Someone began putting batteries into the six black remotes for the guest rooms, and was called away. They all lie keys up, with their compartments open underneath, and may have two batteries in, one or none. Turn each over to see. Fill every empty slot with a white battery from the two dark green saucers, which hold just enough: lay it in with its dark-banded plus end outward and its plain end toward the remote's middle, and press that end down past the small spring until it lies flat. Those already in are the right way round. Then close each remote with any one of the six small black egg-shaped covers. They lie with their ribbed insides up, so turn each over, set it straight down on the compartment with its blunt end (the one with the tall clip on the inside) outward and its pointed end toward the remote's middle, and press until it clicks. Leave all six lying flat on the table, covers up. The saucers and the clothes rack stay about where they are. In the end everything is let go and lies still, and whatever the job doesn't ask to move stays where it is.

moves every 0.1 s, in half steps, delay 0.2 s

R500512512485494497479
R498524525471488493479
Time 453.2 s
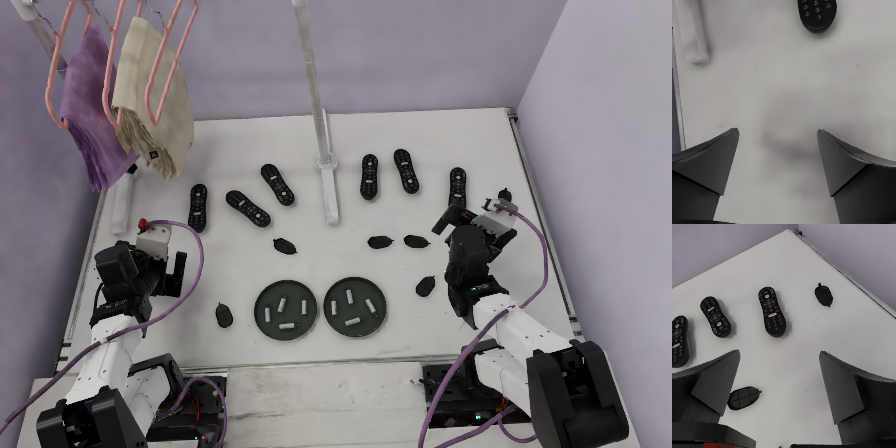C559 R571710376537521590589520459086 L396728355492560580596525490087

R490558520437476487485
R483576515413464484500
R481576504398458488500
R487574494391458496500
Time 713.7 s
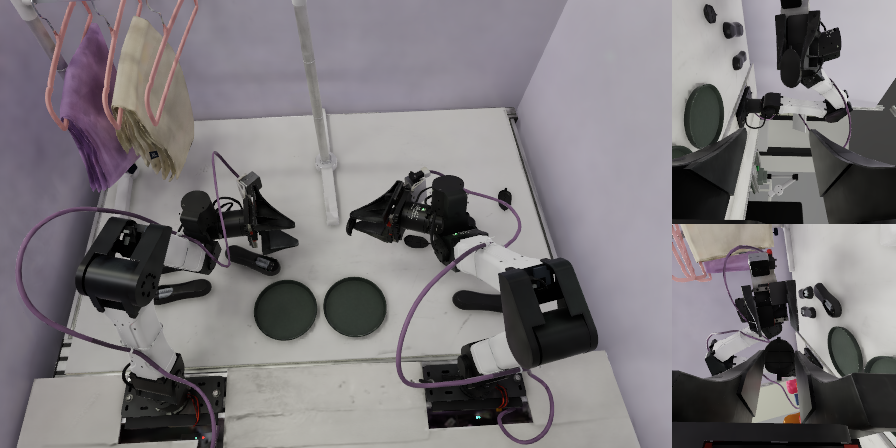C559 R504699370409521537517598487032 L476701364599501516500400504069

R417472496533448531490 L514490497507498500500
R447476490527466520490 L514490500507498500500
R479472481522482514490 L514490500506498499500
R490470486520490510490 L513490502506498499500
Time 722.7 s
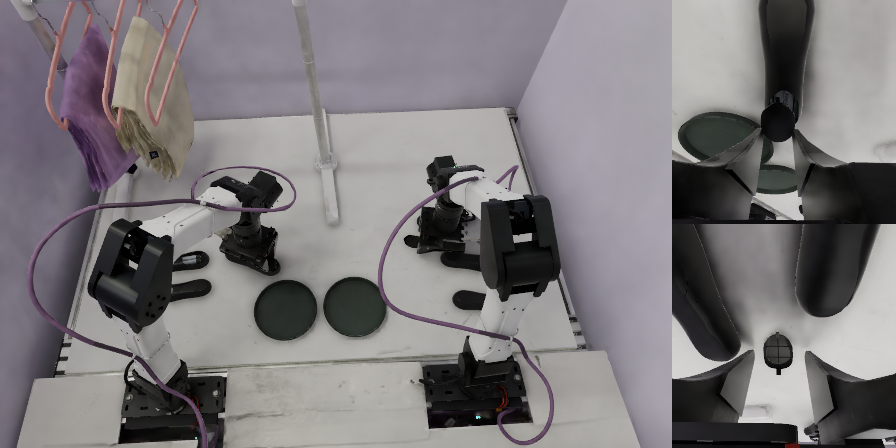C559 R550739377506600500485501401055 L455733360487599504534501594033

R502516494 L503520502
R500516493 L505516503
R502512494 L505514503
R499508497 L504514505
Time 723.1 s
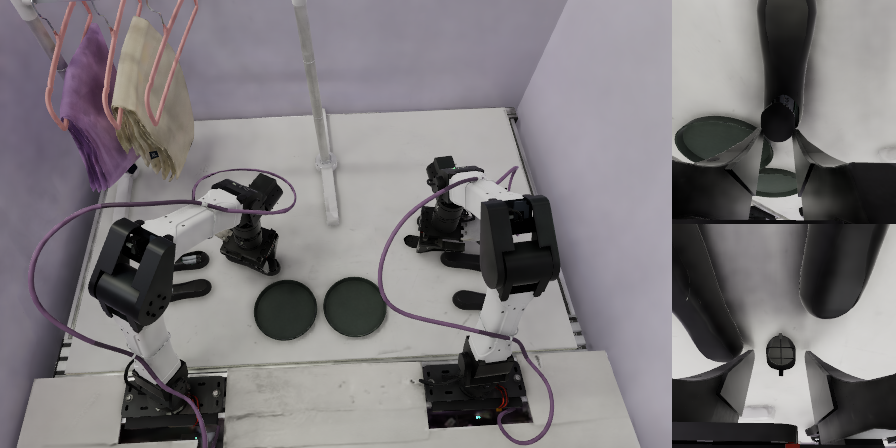C559 R550740377506600501485502401055 L455734360487599504534500594033

L503514502
L503512502
L503506499
hold
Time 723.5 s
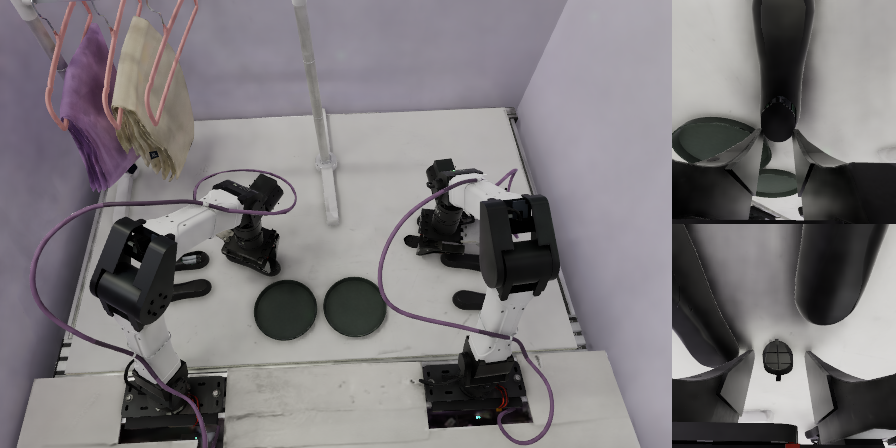C559 R550741376507600501485502401055 L456735361488599505534500594033

hold
hold
hold
R500500500499500502468 L498500499499500502516
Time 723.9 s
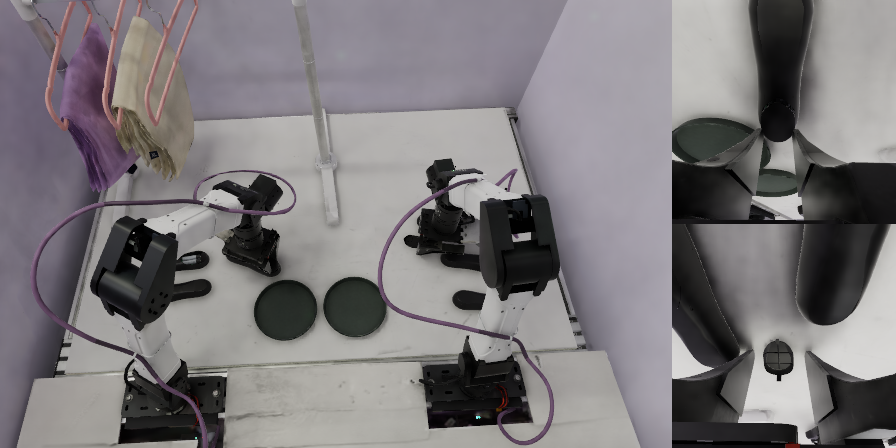C559 R550741377507600501485502401055 L456736361489599504534500594033

R500500500499500502468 L498500499499500502516
R500500500500500500477 L498500499499500502513
R499500502500500500492
R499500502500500500492
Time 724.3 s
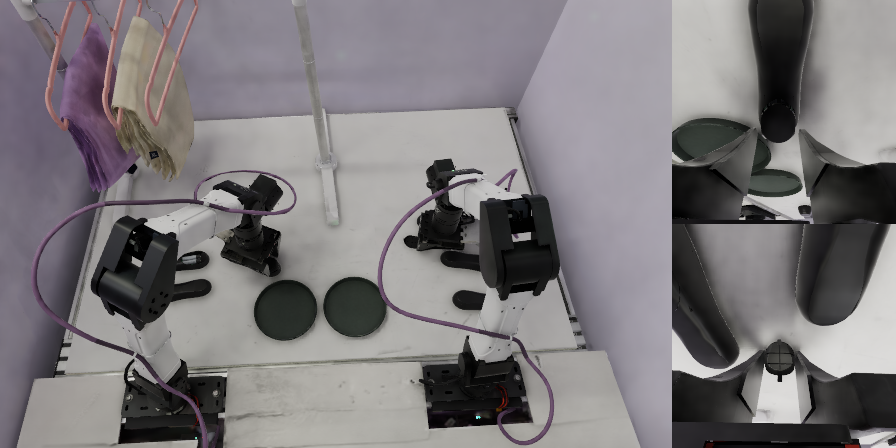C559 R550741377507600501485502401032 L456736360489599504534500594048

R499500502500500500492
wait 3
L501492503
L499488502
L495474504501502498500
L488460507501504496500
L483450511500506493500
L480446513499506490500
L487452508501506491500
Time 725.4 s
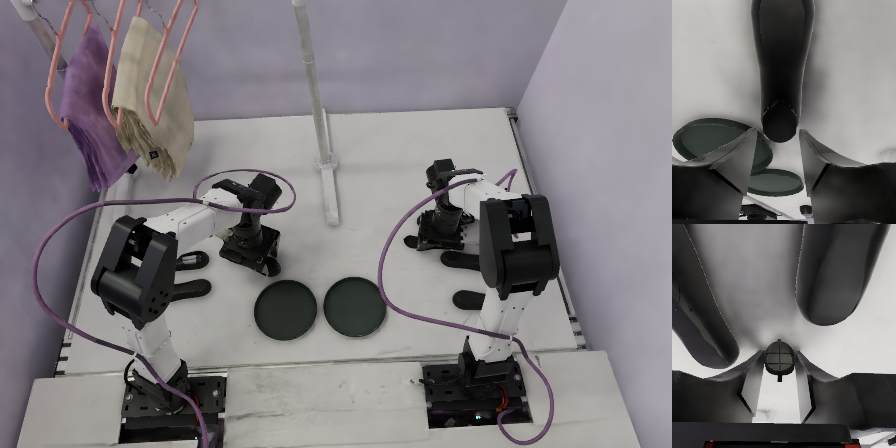C559 R550741377507600501485502401032 L455735361489599502535502594048

L496460502503504492500
L504468501504504493500
L507470500504504493500
L506472502506502494500
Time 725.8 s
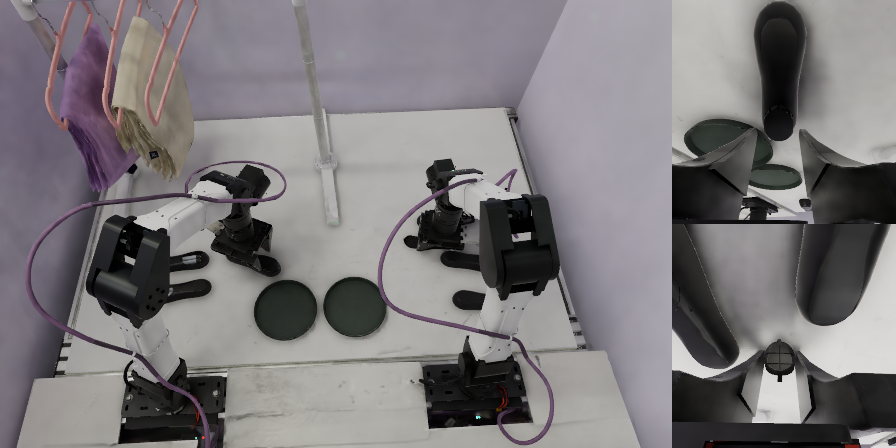C559 R550741377507600501485502401032 L452733362491600501536503593048

L506472502505502496500
L505474503505500496500
L505482503
L504494501
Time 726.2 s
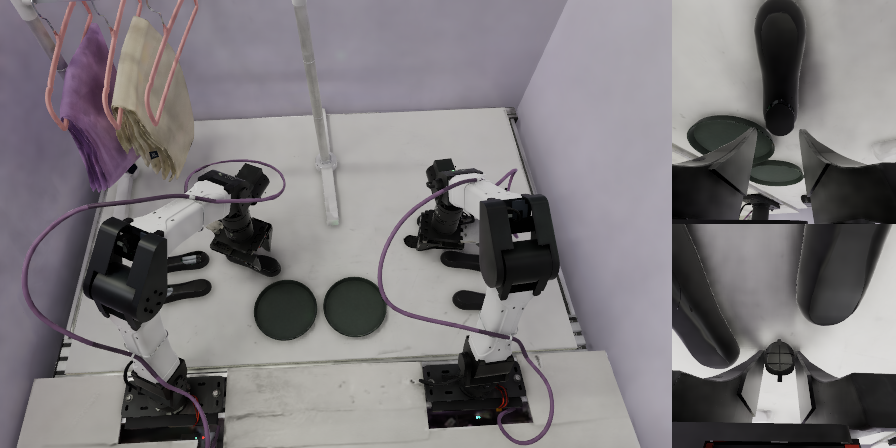C559 R550741377507600501485502401032 L452730362492600502537501593048

hold
hold
hold
hold
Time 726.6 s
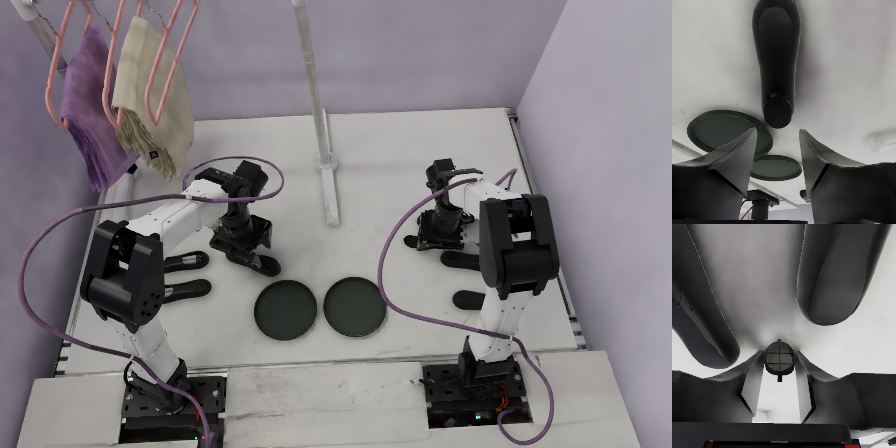C559 R550741377507600501485502401032 L453728362493600503537500593048

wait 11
L499502502500500500460
L499502502500500500460
L499502502500500500464
L499502502500500500492
hold
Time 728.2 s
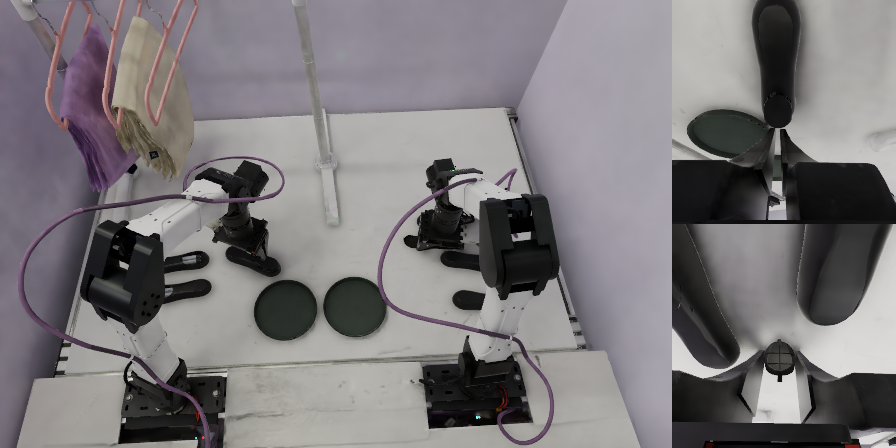C559 R550741377507600501485502401032 L453728362493600503537500593004

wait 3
L498510499
L498516499
L498528499
L498542496
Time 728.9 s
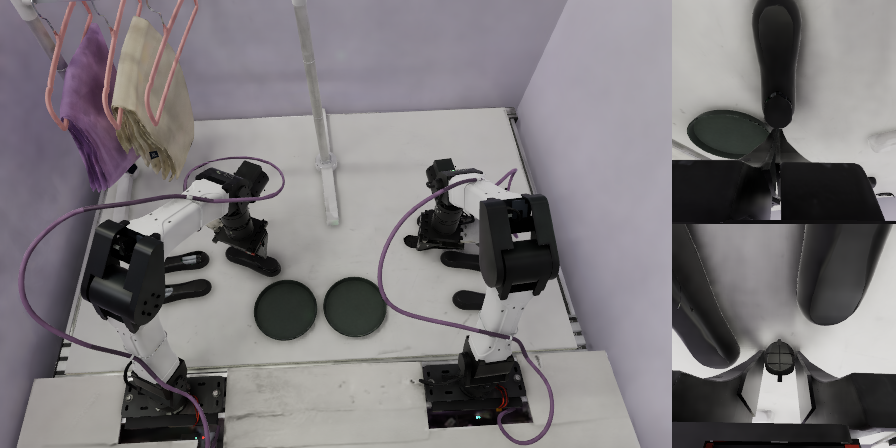C559 R550741377507600501485502401032 L453729362493600503537500593000

L496546495
L498542496
L498538499
L498538499
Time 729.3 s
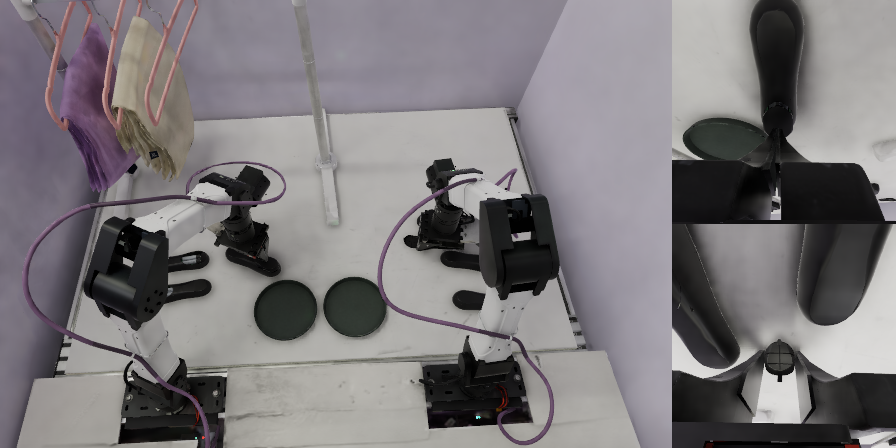C559 R550741377507600501485502401032 L453733362493600502537501593000

L493548486496500502500
L487558475491500506500
L482562465486500507500
L477570454482500510500
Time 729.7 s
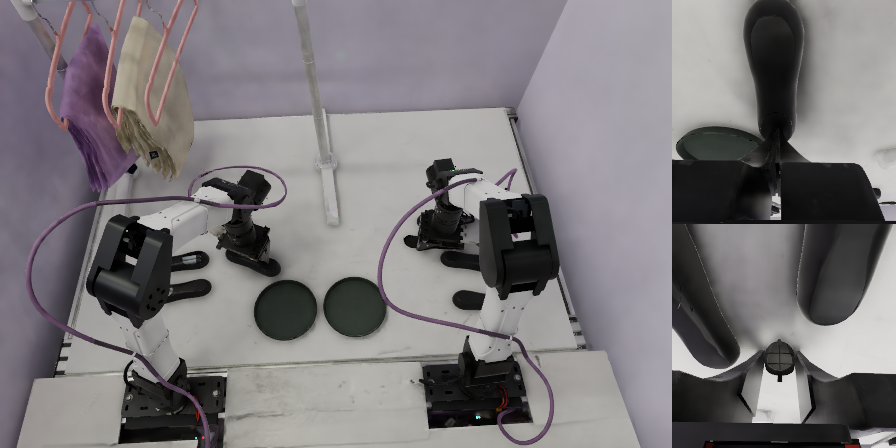C559 R550741377507600501485502401032 L453736362493600503537500593000

L482552465486500507500
L486536474490500508500
L490518486494500506500
L497502498499500504500
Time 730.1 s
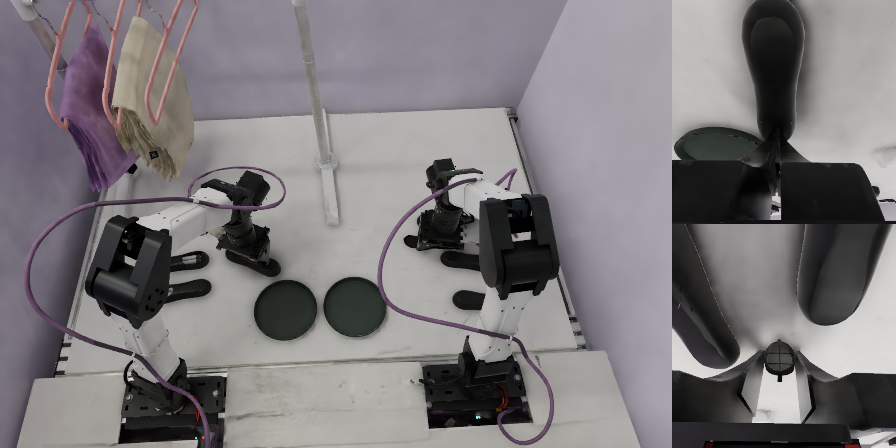C559 R550741377507600501485502401032 L453736362495600503537499593000

L495502497
L495504497
L497504498
L497504498
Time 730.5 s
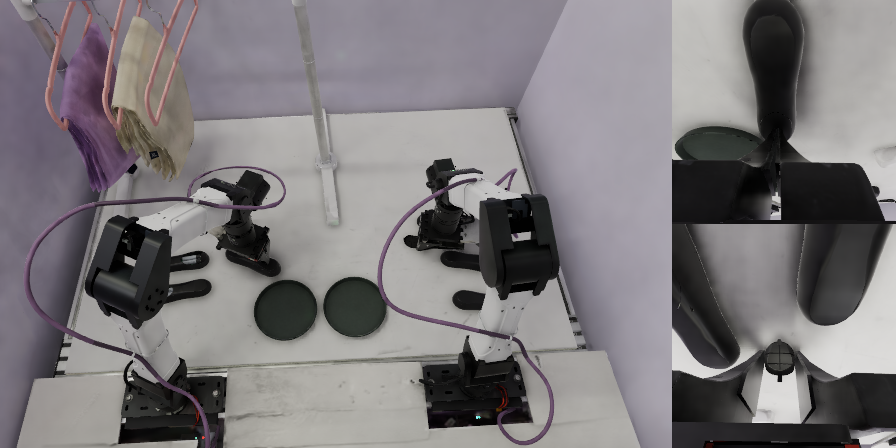C559 R550741377507600501485502401032 L453736362494600503537499593000

L497504498
L497504498
L497504498
L497504498
L497504498
L497504498
L497504498
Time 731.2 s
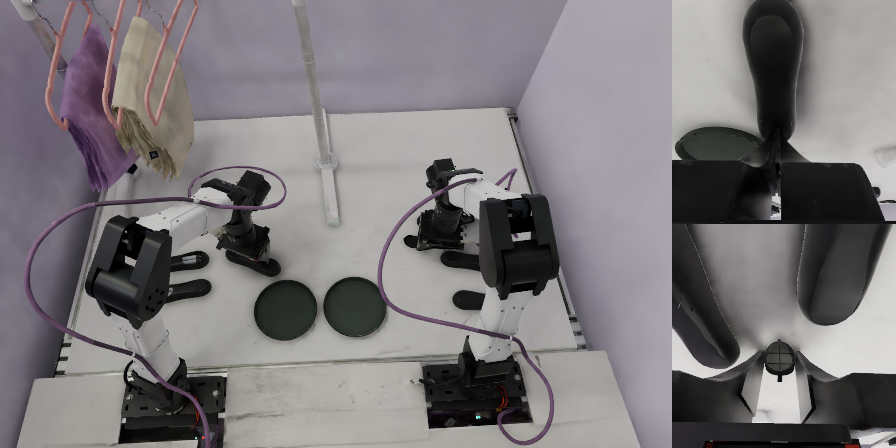C559 R550741377507600501485502401032 L453736362494600504537499593000

R500484500 L497488498499500502540
R500470500 L497470498500500500540
R487434498510494511490 L503446499509500482540
R474402493519490519490 L510422499518500464532
R430378509540476545490 L537402512532506440528
R392364527561462568490 L562394526542514420516
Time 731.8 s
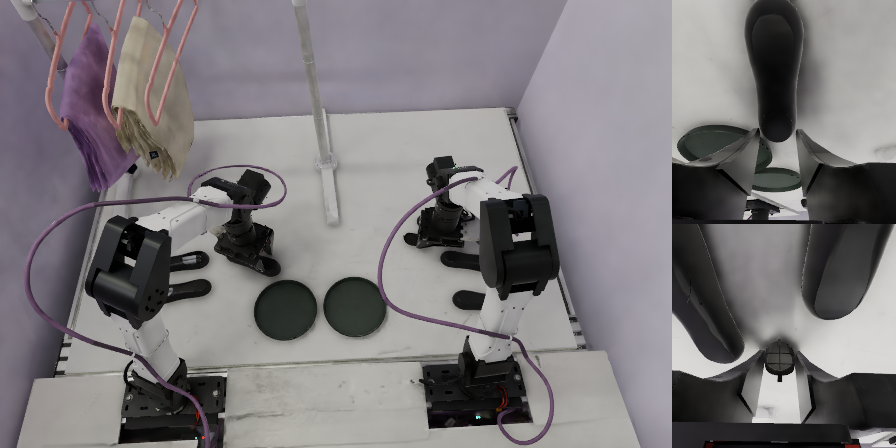C559 R550740378506600501485502401032 L453735362493600503537499593041

R364360526576444581490 L585386541557526406500
R352360523588434585490 L598380547566534395500
R354348515599426583490 L586370539575540396500
R358332510611422579490 L575352535584544397500
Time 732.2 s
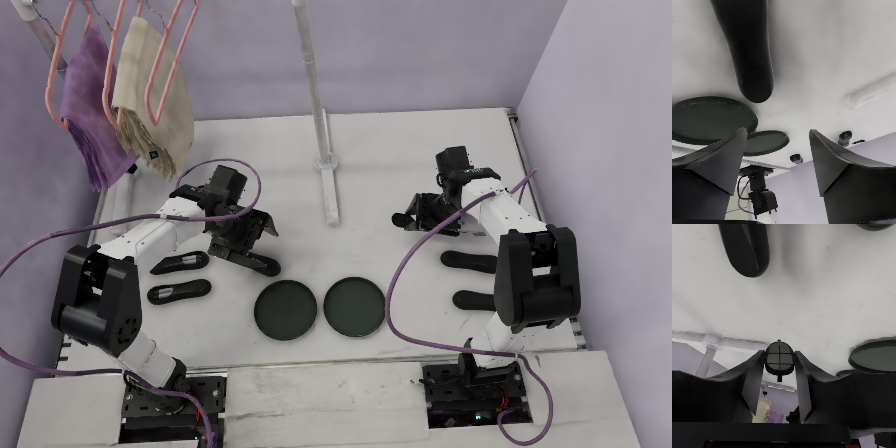C559 R538721381478594527493526404032 L459723364525595520534472590070

R367330495618418572490 L558350521590546408500
R376332482622418565490 L547350509593548415500
R384344465629416558490 L534362496595550428500
R391352451634416554490 L526370486596550436500
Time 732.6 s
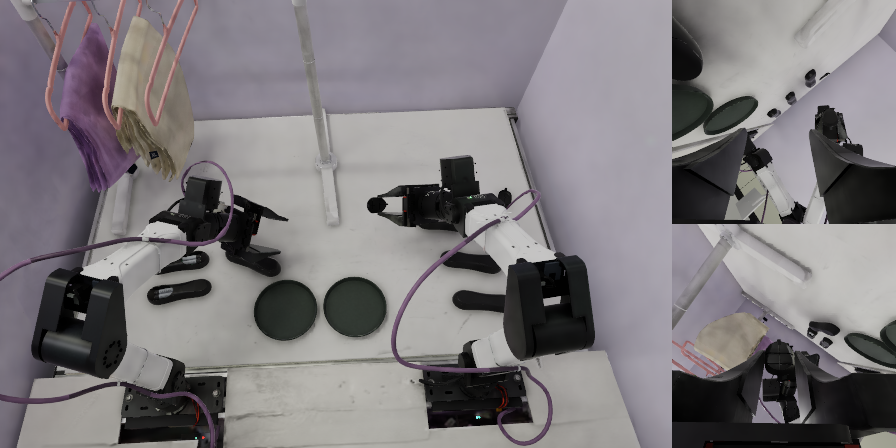C559 R520704383438562548503564423032 L467711368564567538524436573070

R386400433632408550490 L519382474598552444500
R381448418626400544490 L516394465600554453500
R379502419606404535490 L513428461588552460500
R380536420589408529490 L510458459578552467500
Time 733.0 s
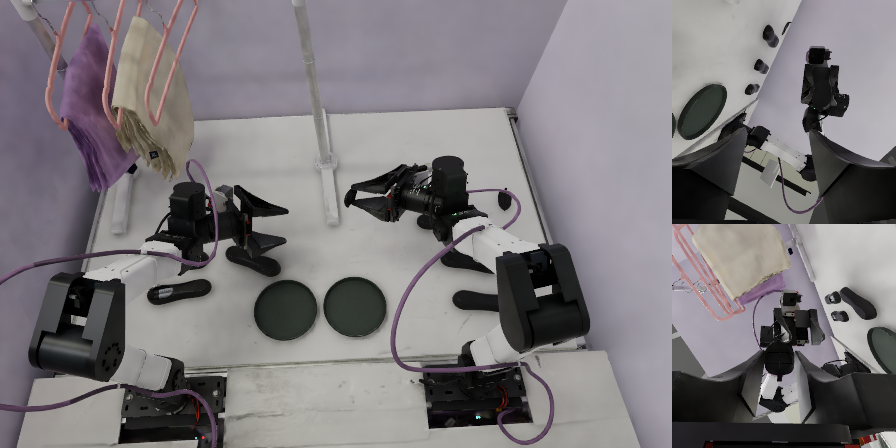C559 R504691380412521543504593462032 L470700368585532542513410542070

R412528438567432522490 L517482463565548473500
R449500457552456519490 L523492468556544479500
R484466470544476517490 L534492474543536485500
R496458483537486512490 L545486479535528490500
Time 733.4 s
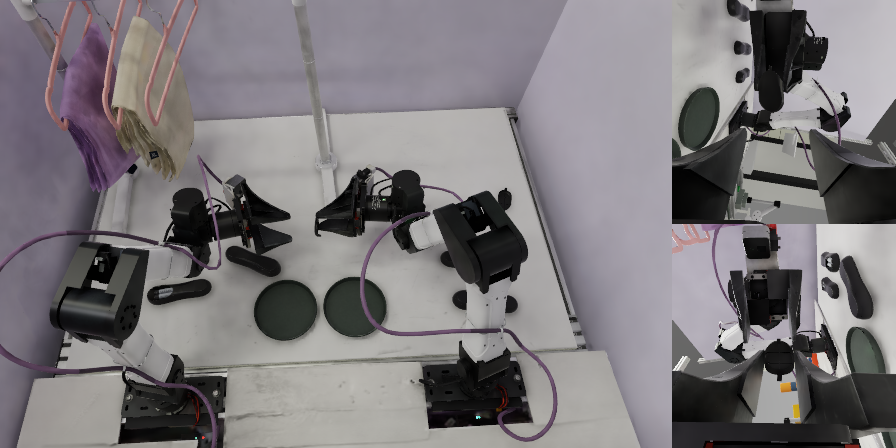C559 R486705372400505509504599484032 L473700366595510530505402517070

R502466487530490510490 L553470484532520492500
R500472488523492508490 L556466491529514492500
R499472490523494508490 L545468496523506494500
R501474491522494507490 L535472501519502493500
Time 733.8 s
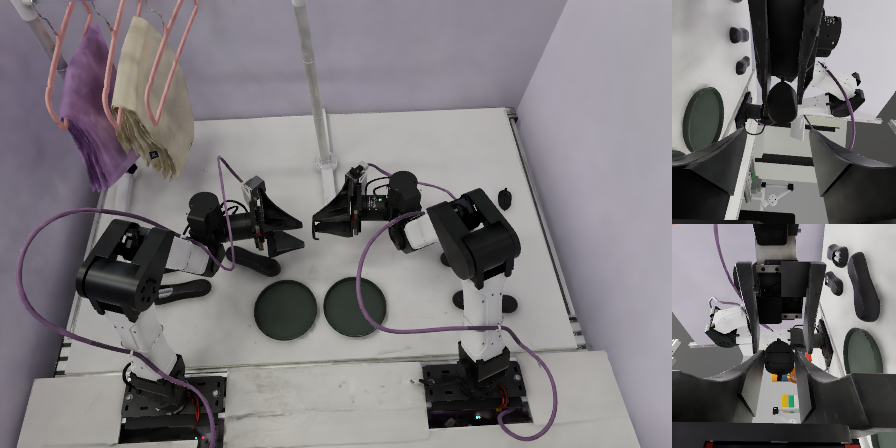C559 R485703371400501504501600492032 L480703364598504520503400509070

R500476493520494506490 L517474504516500494500
R500480493514496504490 L506474506516500494500
R501486496509498504490 L499472504516502494500
R499490497 L499472502518502495500
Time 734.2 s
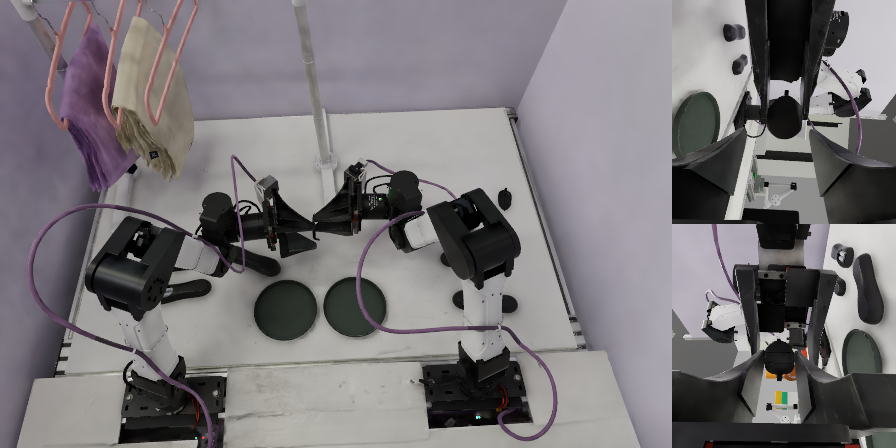C559 R485702370400499502499600498032 L486703363598504518502400507070

R499492497 L498472499518504495500
R500494500 L498474499518504495500
R500496500 L498476499515504495500
L498480499512502496500
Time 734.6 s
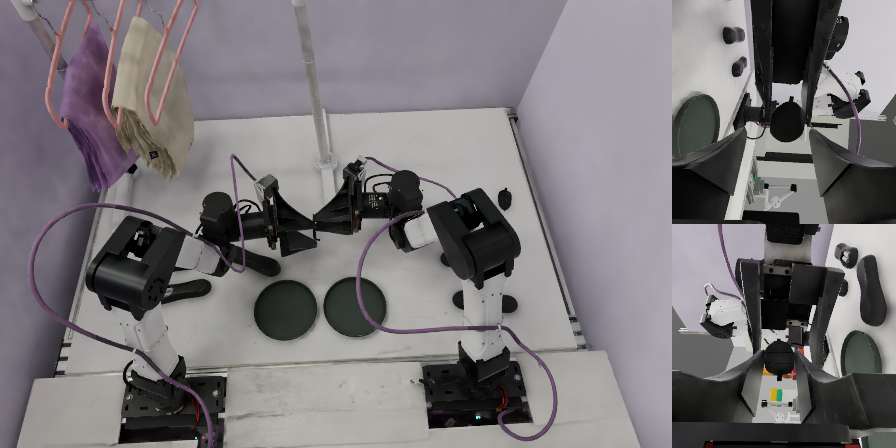C559 R485701370400497500497600502032 L486702364598503519502400506070

L498488496508502498500
L498492496
L498494496
L498496496
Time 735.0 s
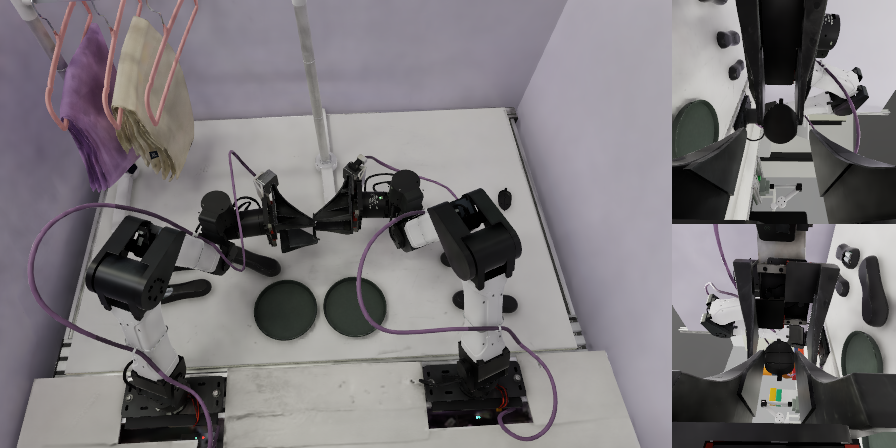C559 R485700370400497500497600503032 L486700364598500518500400501070

L498496499
L498496499
L498496499
hold
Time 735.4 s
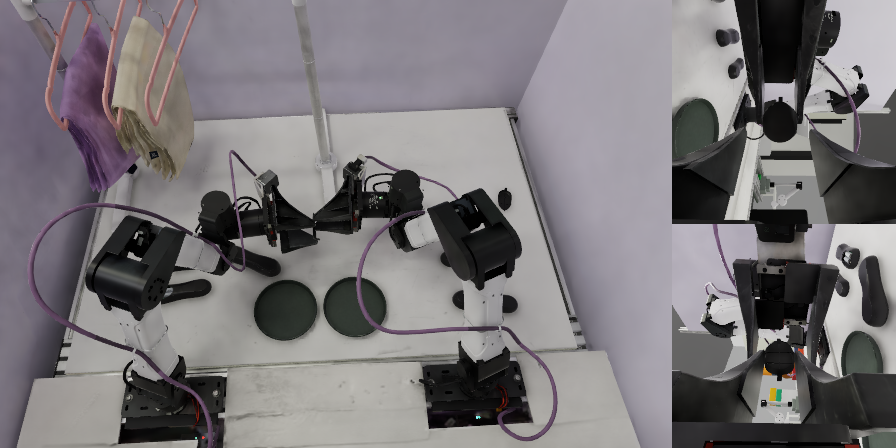C559 R485700370400497500497600503032 L486700364598500517500400500070

hold
hold
L500506500
L500506500
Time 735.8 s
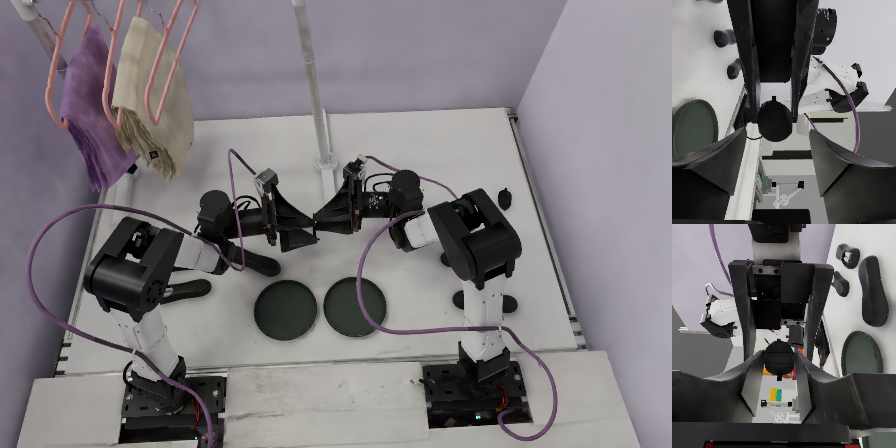C559 R485700370400497500497600502032 L486699363599500517500400499070

L500504500
L500504500
L500504500
L500504500
hold
L500504500497500501460
L500502500498500499460
L500502500498500499465
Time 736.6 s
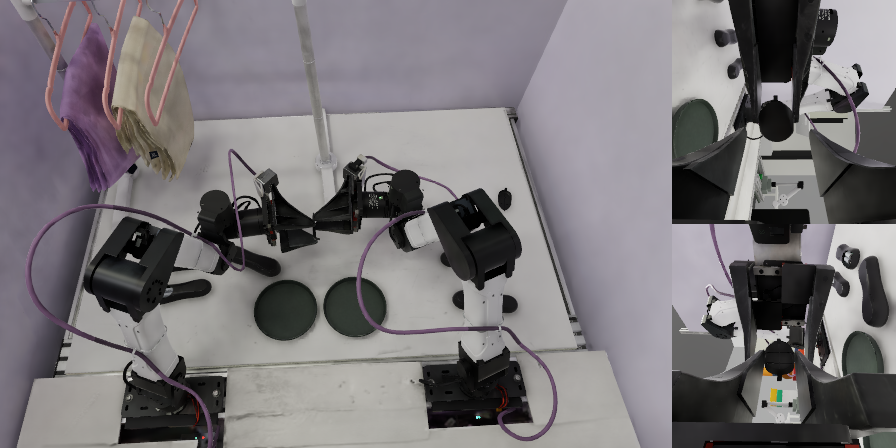C559 R485700370400497501497600502032 L486699363599500517500400499064

L500500500498500499490
L500500500500500500490
L500500500500500500490
hold
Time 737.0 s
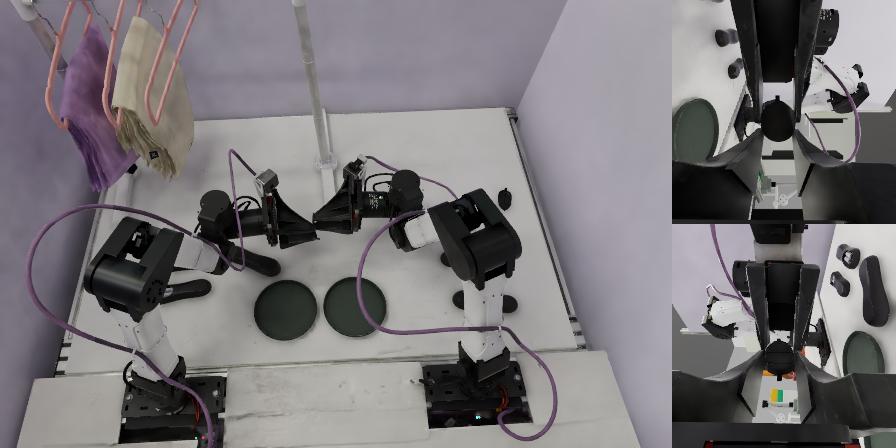C559 R485700370400497501497600502032 L486700363599500517500400499033

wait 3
R501502498501500498525
R501502498501500498525
R501502498501500498520
hold
R501496498
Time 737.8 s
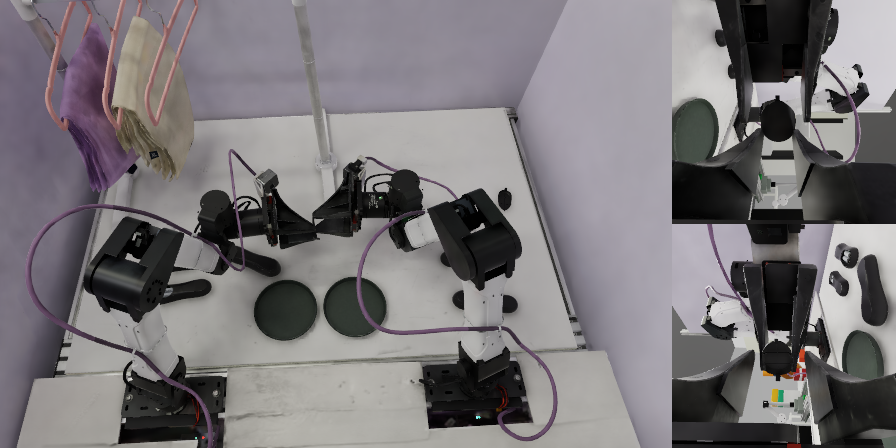C559 R485700370400498501498600501055 L486700363599500517500400500033

R501496498
R501496498
R516498501 L487502498
R531500501 L473502497497498501490
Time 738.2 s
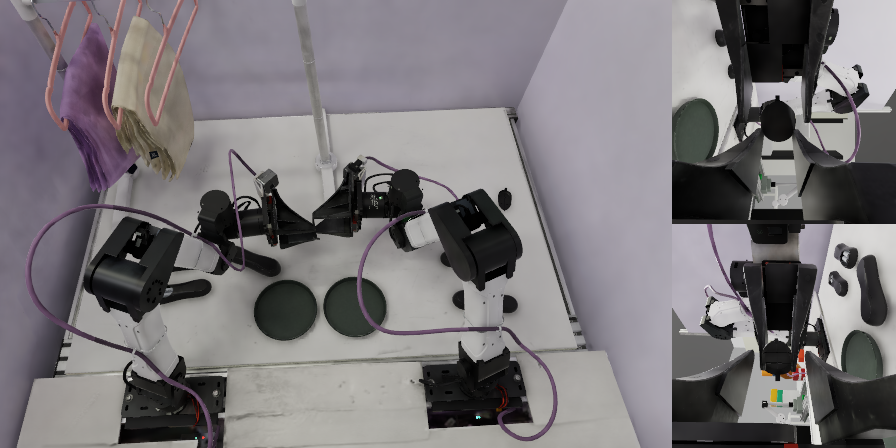C559 R485700370400498501498600502055 L486700363599500517500400500033

R573506512501510498500 L450516501480486506490
R610510521503522495500 L434530502465476510490
R620534535508534484500 L426554504439460520490
R605556540510538473500 L424580510418448528490
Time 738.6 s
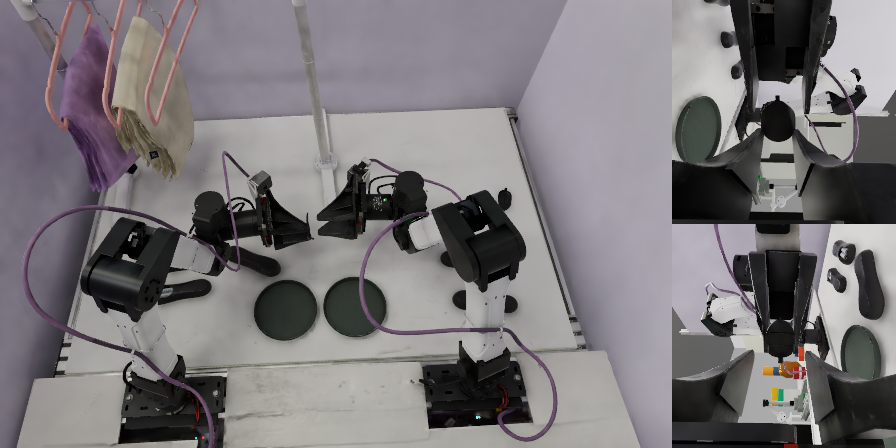C559 R490701370400499503499600500055 L482701364598502521501400504033

R599584535505540460500 L419602500405442536490
R608610532495544449500 L412616488399438542490
R633622527488548437500 L403620470400438547490
R650622519485546428500 L395618456401440553490
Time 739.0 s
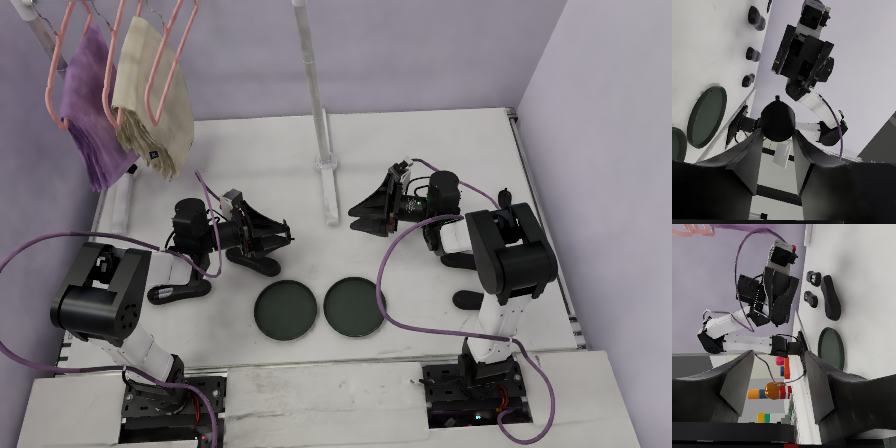C559 R506706375403509523511599506055 L470708366589522540506407536033

R661616509483540420500 L385616442401440560490
R668610502479536415500 L377616429399440563490
R676594504477526411500 L363604421399438575490
R682574511476520408500 L348588418398438584490
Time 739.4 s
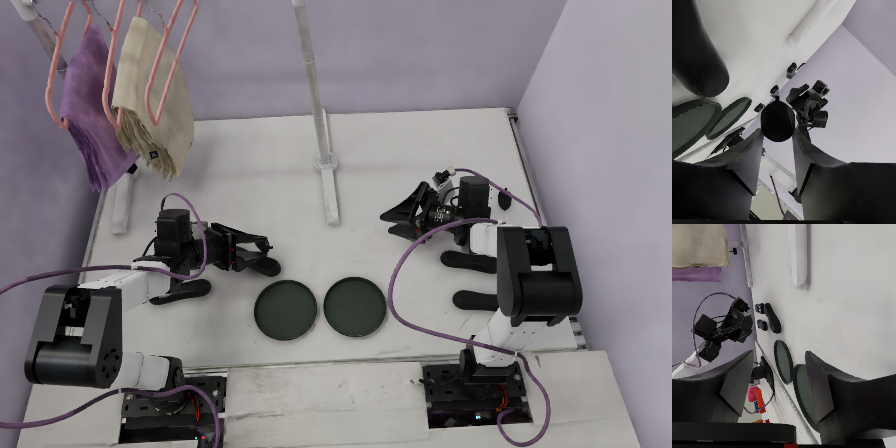C559 R528720379421540546543590495055 L455720363566557549506432573033

R686556511470508407500 L334562414394440593490
R689548503462502408500 L321544405391440601490
R685542494448492414500 L340520453405450588490
R684542481436486418500 L361504498420460575490
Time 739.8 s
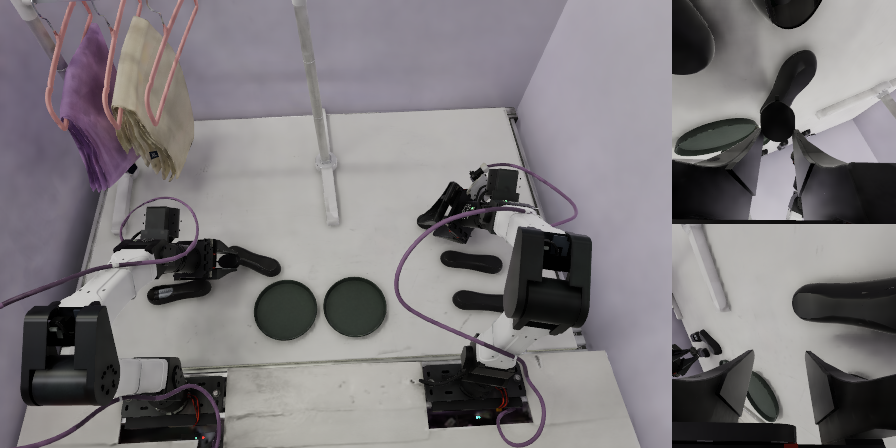C559 R551728383448568551572567483055 L438728358531588536500462593033

R672528478428478432500 L402492522448474550490
R661516480424474441500 L436488525470484531490
R654510535443480456500 L462490499481490519490
R646514583461486465500 L477494492482494512490
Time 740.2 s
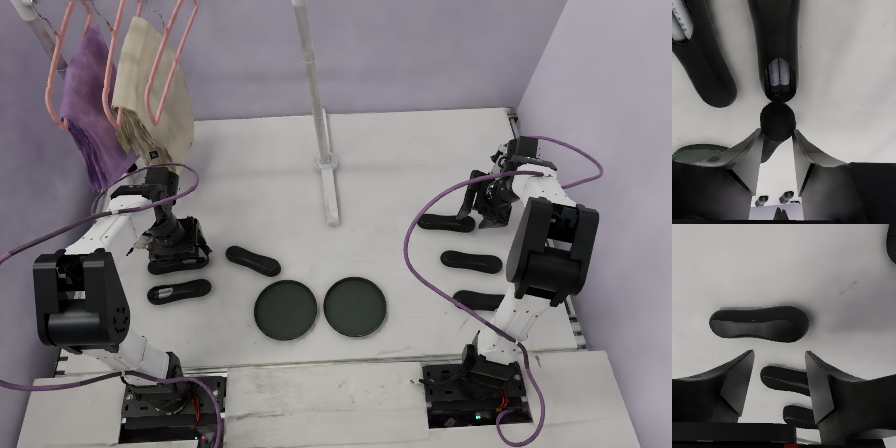C559 R580730389483594531594524477055 L417728366492599508486491599033

R615518587479494477500 L483502486483496508490
R583522566490500486500 L486506481484496506490
R548520522492504495500 L489508476484498506490
R533512512494506498500 L489506476484498506490
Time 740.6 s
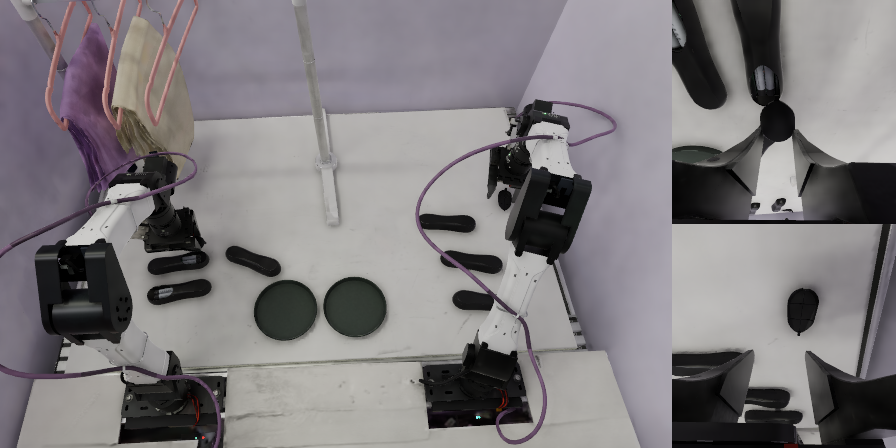C559 R600731406500598519598503482055 L415726369488599506484492598033

R526512507496506499500 L489506476485498505490
R522516503494506501500 L489506476487498506490
R518520495493506503500 L491506480488498504490
R516520494493506503500 L494502484491498503490
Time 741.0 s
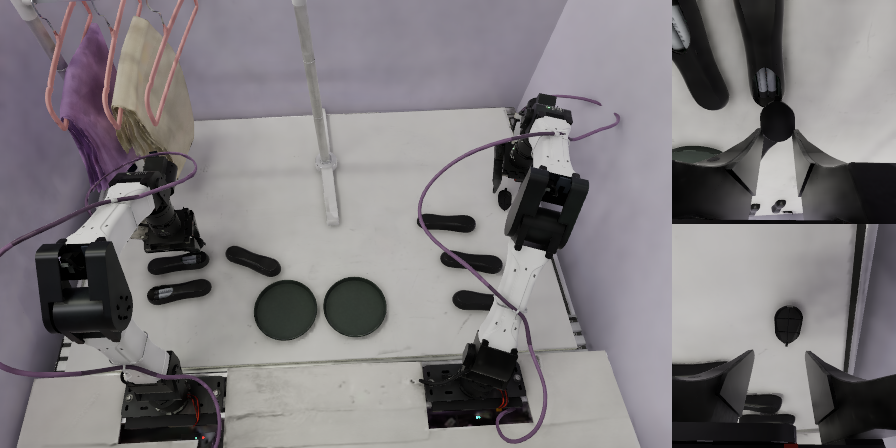C559 R603730409502598519598501483055 L414726368488599504483494598033

R515518495494506501500 L497502491493498503490
R514518497494506501500 L499500494
R514516497494504501500
R509512497
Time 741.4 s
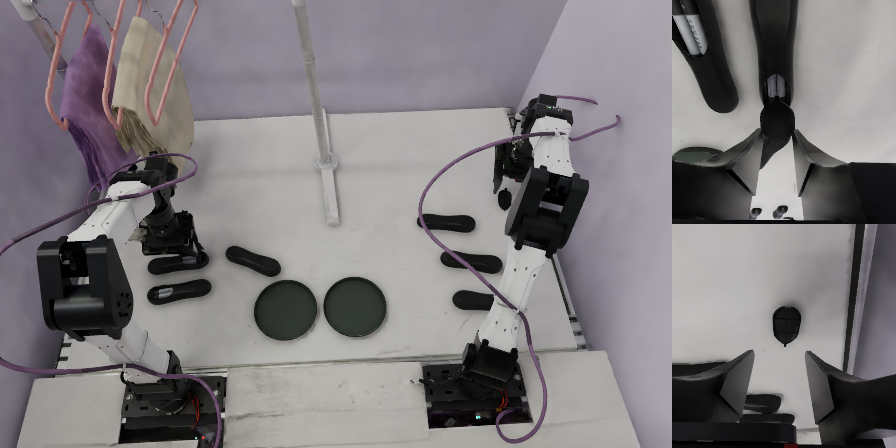C559 R604731409502598517598501482055 L413727366486599499482498598033

R504504498
hold
R496494502
R498494503
